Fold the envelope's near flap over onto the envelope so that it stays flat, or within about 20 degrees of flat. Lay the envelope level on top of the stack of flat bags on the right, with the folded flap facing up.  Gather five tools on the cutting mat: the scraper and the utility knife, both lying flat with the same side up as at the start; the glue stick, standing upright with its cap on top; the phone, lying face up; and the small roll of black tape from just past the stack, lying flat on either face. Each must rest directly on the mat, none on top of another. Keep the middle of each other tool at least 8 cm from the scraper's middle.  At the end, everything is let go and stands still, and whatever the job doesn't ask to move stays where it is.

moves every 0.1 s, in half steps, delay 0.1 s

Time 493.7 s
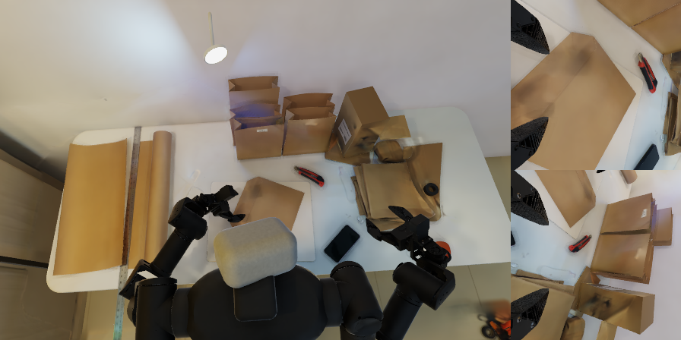C567 R605768323465558574589496545093e580750209 L485818342563574522532500405092e412757251

R468554531493492486500e513494500
R456564532492490484500e516494501
R443574534492488484500e518492500
R429582532493484481500e520492499
R416586524494480478500e520490499
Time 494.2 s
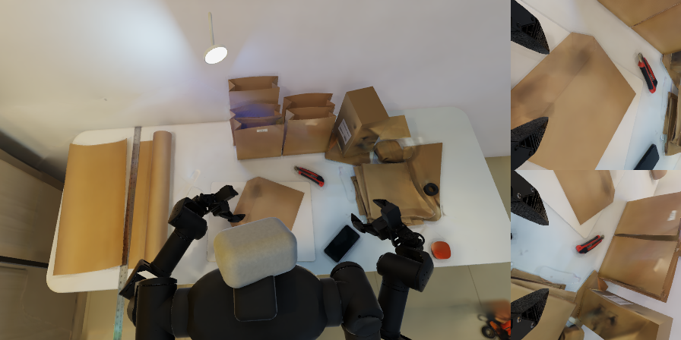C567 R596783331470566569585485551093e583749209 L485818342563574522532500405092e412757251

R401586516496478478500e521488497
R389586504499476479500e520488495
R376584491499474480500e519486493
R369580476500472482500e520486495
R360572463504470485500e519486493
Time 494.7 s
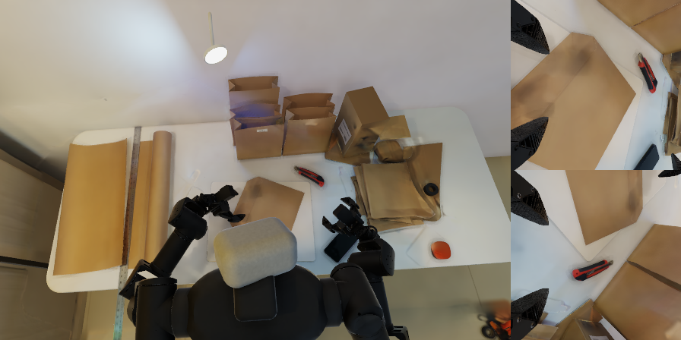C567 R571803335473572564568468566093e588746209 L485818342563574522532500405092e412757251

R355564447506470488500e517484490
R355554432505468491500e517484490
R358542421506470495500e515482490
R366530413508472498500e515482490
R375522409507474501500e515482490
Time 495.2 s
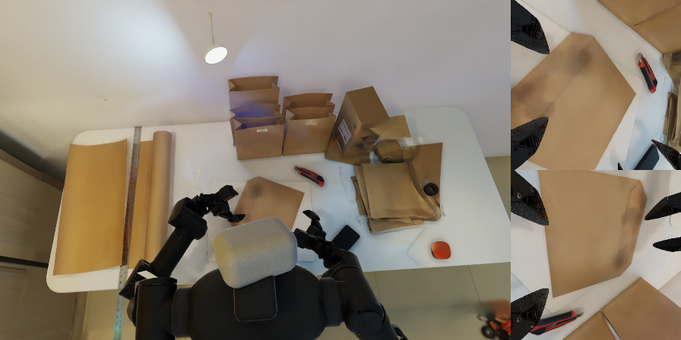C567 R533815320463569562544454578093e593742207 L485818342563574522532500405092e412757251

R389512411505476502500e514484491
R405506417505480502500e510486493
R426500429504484505500e510488493
R446500444502488504500e508490494
R471500467501494502500e505494497
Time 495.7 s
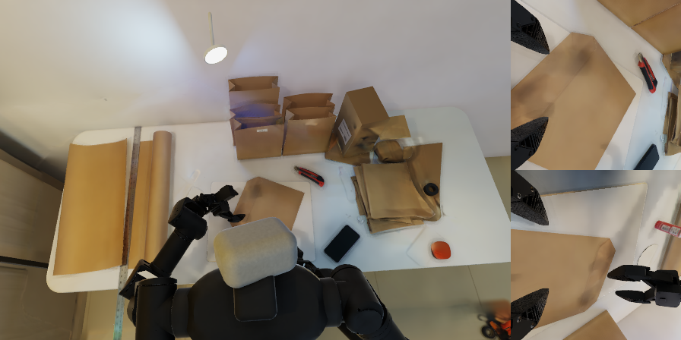C567 R512816302452565559532450581093e595738205 L485818342563574522532500405092e412757251

R488502484e502498499
R497502495
R500502496
hold
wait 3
R501510497500500500460 L503508501500500500460
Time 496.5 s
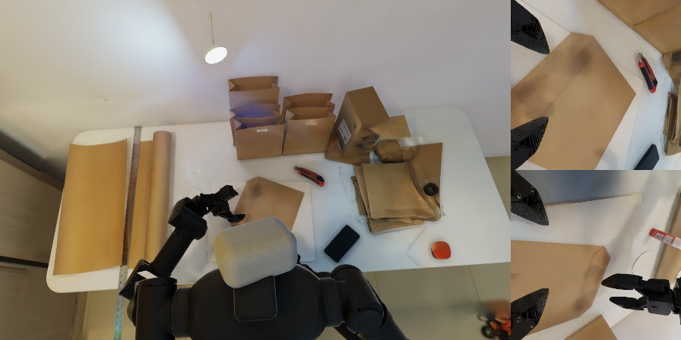C567 R510816300451564558532451581093e596738205 L485818342563574522532500405092e412757251

R501518497500500500460 L504516500500500500460
R502518499499500498460 L504514500500500500460
R501512502500500500461 L504514500499500498460
R501512502500500500475 L504514500500500500460
R503516501500500500485 L504514500498500501460
